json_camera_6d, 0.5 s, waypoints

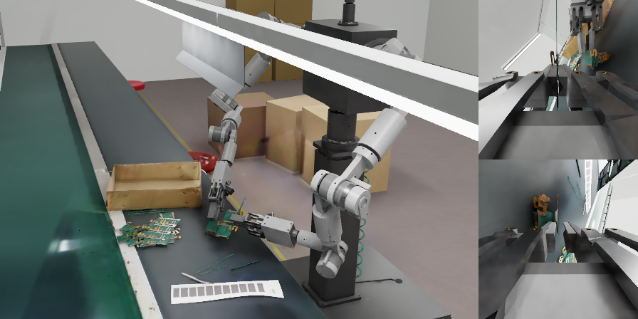R -92 198 1966, -20 82 -54, -26 -57 -78, 12. L -10 193 1816, -86 -18 48, 26 65 71, 2. Camera 917, 0 -94 -34
{"right": {"position": [-0.092, 0.198, 1.966], "rotation": [0.946, 0.018, -0.323, -0.255, -0.575, -0.778], "gripper": 0.012}, "left": {"position": [-0.010, 0.193, 1.816], "rotation": [0.441, -0.737, 0.512, 0.257, 0.650, 0.715], "gripper": 0.002}}

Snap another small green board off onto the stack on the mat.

{"right": {"position": [-0.080, 0.193, 1.979], "rotation": [0.946, 0.018, -0.323, -0.255, -0.574, -0.778], "gripper": 0.014}, "left": {"position": [-0.010, 0.193, 1.816], "rotation": [0.441, -0.737, 0.512, 0.257, 0.650, 0.715], "gripper": 0.000}}
